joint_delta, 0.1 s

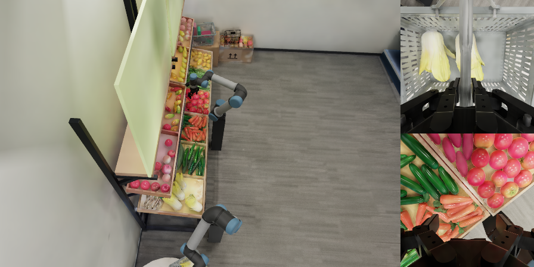R joints -206 -121 118 -87 -91 15, 303 -603 615, 0 -1 -100, -66 -75 1, 85. L joints -125 -71 115 -134 -90 203, 192 1099 358, 0 -1 -100, -52 85 -1, 17. Camera 146 1296 2679, 2 -56 -83, -100 -5 1

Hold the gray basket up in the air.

L501498499503501501483
